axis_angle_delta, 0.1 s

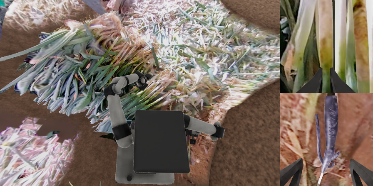R 133 -420 108, -1 0 -100, 7 100 -1, 67. L 437 39 435, 15 -14 -98, -64 -77 1, 10. Camera -199 39 1558, 46 1 -89, 3 -100 0

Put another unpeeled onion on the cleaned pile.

right position: 0.0 0.0 0.0; rotation: 0.24 0.94 -0.24 0.1; gripper: 6.8
left position: -0.1 0.1 -0.8; rotation: 0.47 -0.13 -0.87 1.0; gripper: 0.7
